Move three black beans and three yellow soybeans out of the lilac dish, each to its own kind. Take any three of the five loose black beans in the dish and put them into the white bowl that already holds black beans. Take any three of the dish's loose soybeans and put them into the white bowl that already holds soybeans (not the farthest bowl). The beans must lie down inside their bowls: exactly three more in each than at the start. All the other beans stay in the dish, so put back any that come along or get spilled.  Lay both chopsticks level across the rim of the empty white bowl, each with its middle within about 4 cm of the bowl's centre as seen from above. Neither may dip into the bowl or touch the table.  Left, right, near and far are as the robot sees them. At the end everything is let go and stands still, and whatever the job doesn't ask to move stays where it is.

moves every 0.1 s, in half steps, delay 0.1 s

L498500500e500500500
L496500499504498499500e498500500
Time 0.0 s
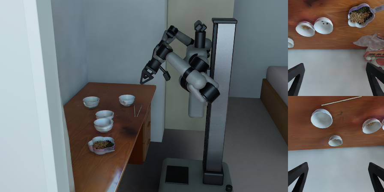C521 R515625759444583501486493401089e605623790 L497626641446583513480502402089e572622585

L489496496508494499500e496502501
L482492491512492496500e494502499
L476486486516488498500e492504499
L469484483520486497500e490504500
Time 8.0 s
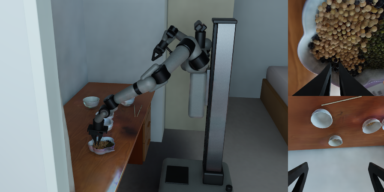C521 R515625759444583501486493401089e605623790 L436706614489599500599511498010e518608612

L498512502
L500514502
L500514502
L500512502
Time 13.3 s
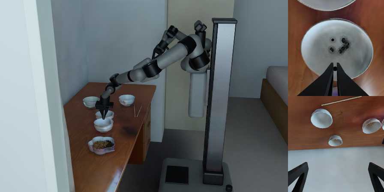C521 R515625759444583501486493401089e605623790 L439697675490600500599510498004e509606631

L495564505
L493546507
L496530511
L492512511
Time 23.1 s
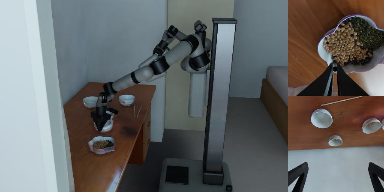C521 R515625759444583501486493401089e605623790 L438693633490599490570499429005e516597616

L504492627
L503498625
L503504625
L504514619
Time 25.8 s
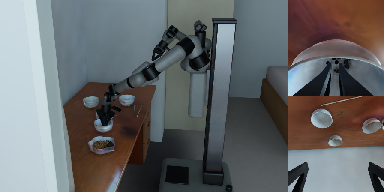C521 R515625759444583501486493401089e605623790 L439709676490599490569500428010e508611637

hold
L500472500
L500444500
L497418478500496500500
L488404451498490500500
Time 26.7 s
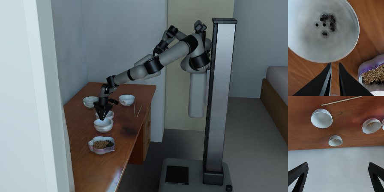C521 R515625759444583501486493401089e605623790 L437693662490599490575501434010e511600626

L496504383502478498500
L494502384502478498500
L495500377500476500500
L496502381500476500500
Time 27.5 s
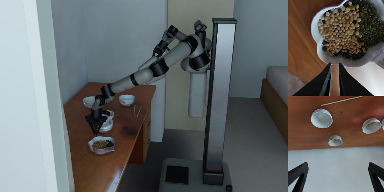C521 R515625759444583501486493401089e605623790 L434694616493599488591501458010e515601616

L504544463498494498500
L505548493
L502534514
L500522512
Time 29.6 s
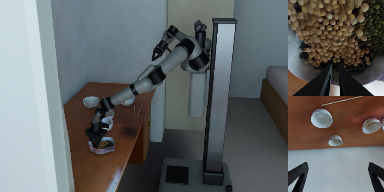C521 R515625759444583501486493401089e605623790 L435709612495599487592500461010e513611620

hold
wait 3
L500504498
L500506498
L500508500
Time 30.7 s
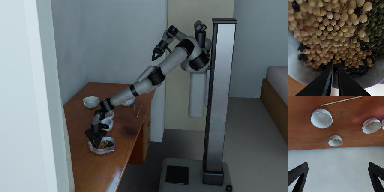C521 R515625759444583501486493401089e605623790 L434710612494599488592500461006e512612621

hold
hold
hold
L502498500500498500507
L502494500
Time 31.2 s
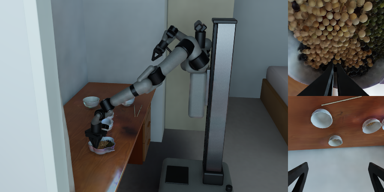C521 R515625759444583501486493401089e605623790 L434710612494599487592500461005e512612621

L503486504
L505476503
L505458505
L505440505
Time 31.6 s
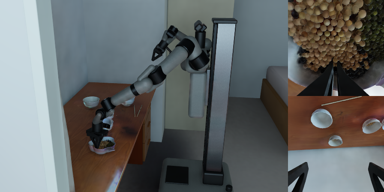C521 R515625759444583501486493401089e605623790 L436710614495599488592500460005e514610619

L498424498
L493422491
L494450489
L497476492
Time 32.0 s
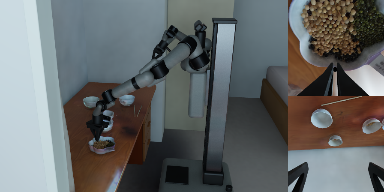C521 R515625759444583501486493401089e605623790 L436698615494599488592501460005e516602614

L501494496
L504498497
L504498497
L502496498
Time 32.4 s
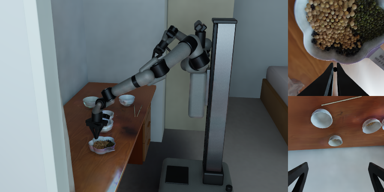C521 R515625759444583501486493401089e605623790 L436696614494599487592501461005e516601614

hold
hold
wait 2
L502494526
L502490552
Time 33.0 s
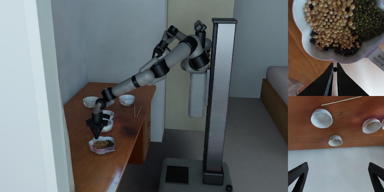C521 R515625759444583501486493401089e605623790 L436696614494599487592500462005e517600614

L501482587
L497474610
L497476626
L497480626
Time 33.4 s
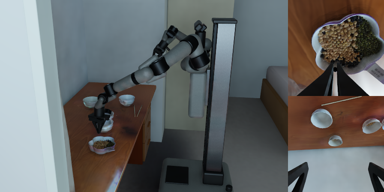C521 R515625759444583501486493401089e605623790 L438694629495599487593500463005e516598616

L501488621
L503492621
L503500623
L503506625
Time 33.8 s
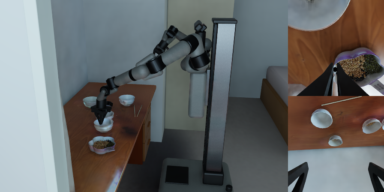C521 R515625759444583501486493401089e605623790 L438692652495599487593500463005e512598623

L504514615
L504520605
L500542567
L500560540
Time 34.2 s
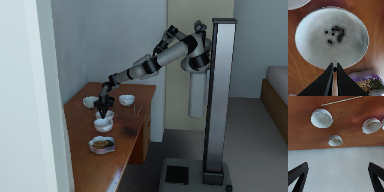C521 R515625759444583501486493401089e605623790 L439694673494599488592501461005e508602633

L500570516
L499566508
L497548505
L498534510
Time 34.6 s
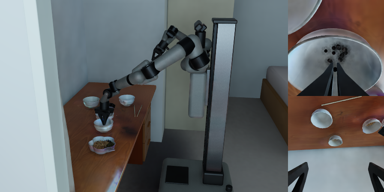C521 R515625759444583501486493401089e605623790 L440707675496599487593499463005e507610639

L494514511
L493504509
L493500507
L493500505
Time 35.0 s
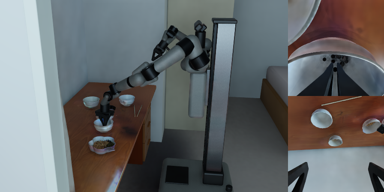C521 R515625759444583501486493401089e605623790 L440709676496599487593499463005e507612640

L493500505
L497500505
hold
hold
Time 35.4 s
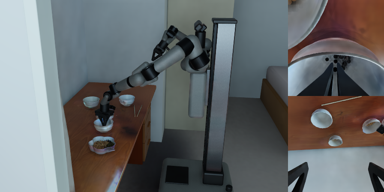C521 R515625759444583501486493401089e605623790 L439709676495599487592500462005e507612641

hold
L500502500500502500514
L498500500500502500507
hold
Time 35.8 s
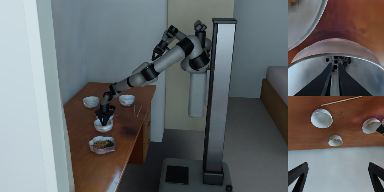C521 R515625759444583501486493401089e605623790 L439709676494599488592500461011e507612641

hold
hold
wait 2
L502470500
L500440500
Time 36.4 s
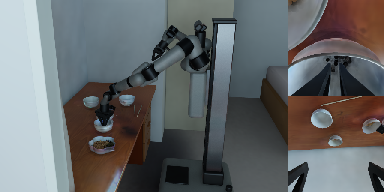C521 R515625759444583501486493401089e605623790 L439709676494599488592500461012e507611640

L496416474500494500500
L489406441500490502500
L492444396500484500500
L494482371499482496500
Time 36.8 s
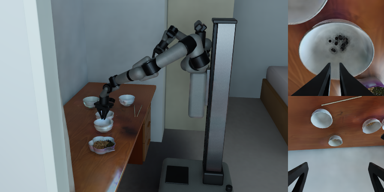C521 R515625759444583501486493401089e605623790 L438694673493599490592502462012e508604633

L497504365501482496500
L498506371503482495500
L495502373504480499500
L493502374504480499500
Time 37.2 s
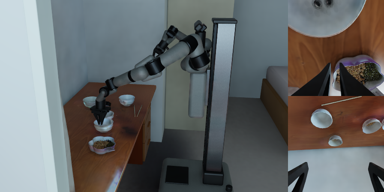C521 R515625759444583501486493401089e605623790 L437693649496599490596501472012e512600623

L497504377504482497500
L498504381504484497500
L499520405504486497500
L501534427502488498500
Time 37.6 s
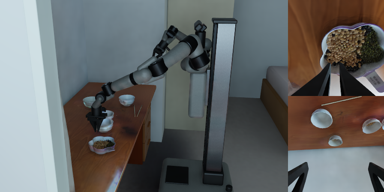C521 R515625759444583501486493401089e605623790 L434694626497600492598501482012e515601617

L506548463
L507550493
L502536510
L500520510
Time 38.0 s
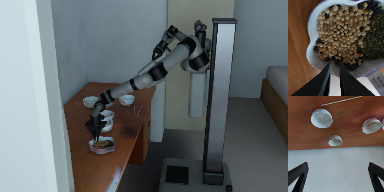C521 R515625759444583501486493401089e605623790 L435702618499600492599500487012e514605617

L498510500
L499510496
L500508500
L500504502
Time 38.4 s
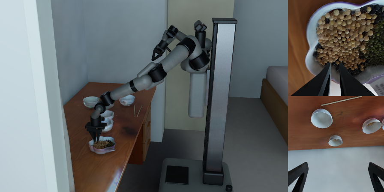C521 R515625759444583501486493401089e605623790 L435704619499600492599500486012e514607618

hold
hold
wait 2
L500508500
L500514500
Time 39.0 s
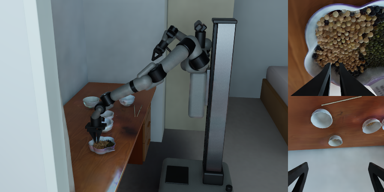C521 R515625759444583501486493401089e605623790 L435704619498600492599500486012e513608618

L502514502
L505516503
L503514504
L502512502
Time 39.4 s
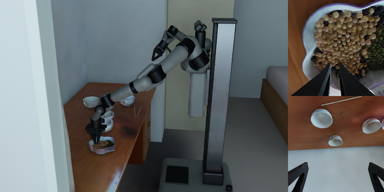C521 R515625759444583501486493401089e605623790 L435707619499600492599500486012e513609619

L502514502
L500514502
L500512502
L503508504
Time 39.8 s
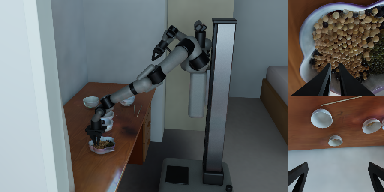C521 R515625759444583501486493401089e605623790 L435709619499600492599500486012e513611620

L502504502
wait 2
L502504502
L502508500
L500510500
L500510500
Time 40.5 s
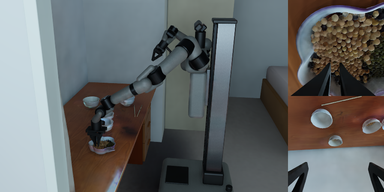C521 R515625759444583501486493401089e605623790 L435710619499600492599500486012e513611620

L501506504500500500494
L501504504500500500494
L502504502
L501504504
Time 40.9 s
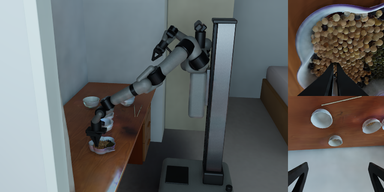C521 R515625759444583501486493401089e605623790 L435711619498600492599501486004e512612621

L502504502
L502504502
L502500502
L502496502
L502486502
L502478500
L498458498
L497440492
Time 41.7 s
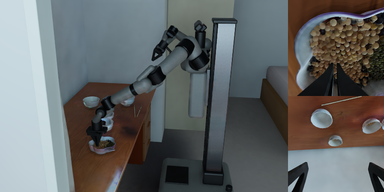C521 R515625759444583501486493401089e605623790 L436710620499600493599500485004e513611620

L492424489
L494420487
L496448488
L496474490
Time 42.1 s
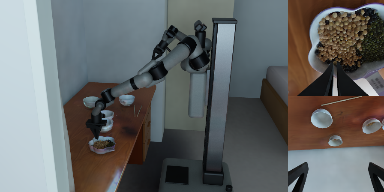C521 R515625759444583501486493401089e605623790 L435697620498600493599501485004e515604616

L501490494
L503496495
L503494495
L501494496
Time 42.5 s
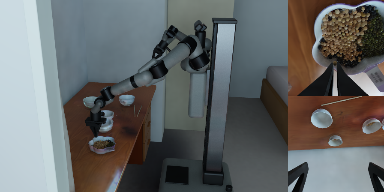C521 R515625759444583501486493401089e605623790 L435697620498600492599501486004e515602616

L501496496
hold
hold
hold
